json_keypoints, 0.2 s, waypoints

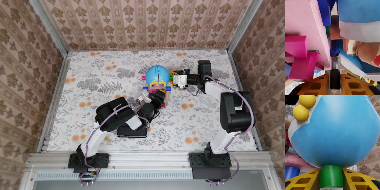R 406 -133 155, 37 86 -36, 70 -1 71, 24. L 347 -83 101, 87 -49 -2, -2 -7 100, 11. Camera -154 6 958, 49 2 -87, 0 -100 -3
{"right": {"points": [361.9, -236.1, 197.7, 390.8, -133.0, 139.2, 421.5, -133.3, 170.2]}, "left": {"points": [242.6, -23.8, 103.0, 346.7, -84.2, 116.3, 347.1, -82.1, 85.2]}}

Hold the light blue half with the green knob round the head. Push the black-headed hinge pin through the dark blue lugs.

{"right": {"points": [362.5, -236.0, 197.3, 399.3, -133.0, 147.0, 413.4, -133.0, 161.1]}, "left": {"points": [245.1, -23.1, 101.6, 348.9, -83.4, 111.2, 349.2, -82.7, 91.3]}}
